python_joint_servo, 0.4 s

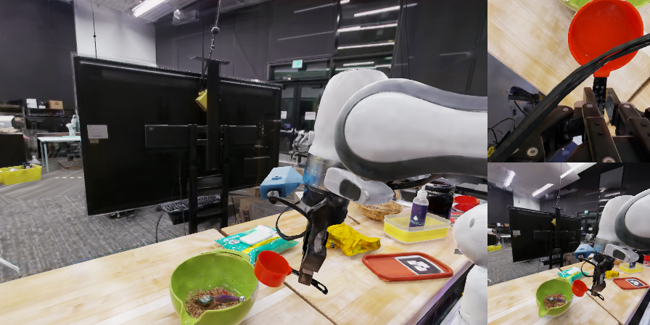R joints -16 -79 60 -155 62 95 147, 221 287 150, 12 8 -99, 62 -79 1, 16. Camera -16 611 419, 79 -59 -18, -59 -81 3
arm.servo_j([-0.276, -1.384, 1.039, -2.708, 1.080, 1.659, 2.565])
arm.gripper.move(0.016)

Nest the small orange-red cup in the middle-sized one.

arm.servo_j([-0.319, -1.228, 0.947, -2.642, 1.013, 1.723, 2.184])
arm.gripper.move(0.000)
